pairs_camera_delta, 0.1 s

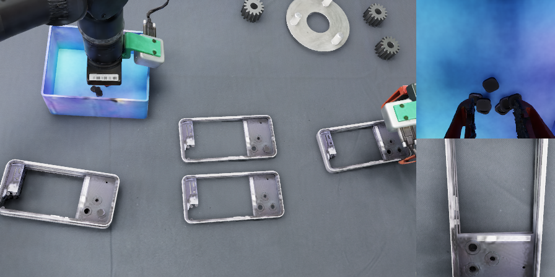R 332 -11 726, -35 34 87, -17 -94 30, 93. L -173 -110 708, -17 32 93, 8 95 -32, 23. Camera 696, 17 -33 -93

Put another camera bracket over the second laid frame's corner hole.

R: position x=+0 y=+0 z=+0 grip=+1 | L: position x=-1 y=+3 z=+13 rotation rx=+0.3 ry=+0.5 rz=+0.5 grip=+1
